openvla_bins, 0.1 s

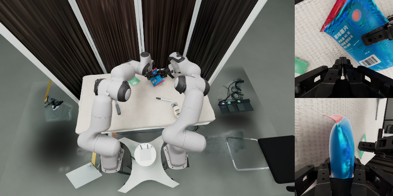R 94 -211 1446, -80 39 45, -57 -30 -76, 35. L 15 -189 1419, 10 45 89, 93 27 -25, 2. Camera 1235, -2 -46 -89

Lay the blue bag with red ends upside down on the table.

128 128 127 128 128 128 102 123 125 122 128 128 128 0
